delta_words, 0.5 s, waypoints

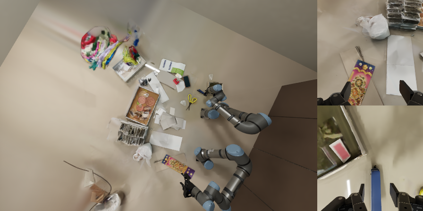R 641 1365 240, 0 100 1, -50 1 -86, 50. L 221 1011 -676, -48 88 7, 13 -1 99, 88. Camera 1434, 0 100 4, 100 0 0

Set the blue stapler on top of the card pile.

R left 2 down 46 away 2 tipaway 0 close 25
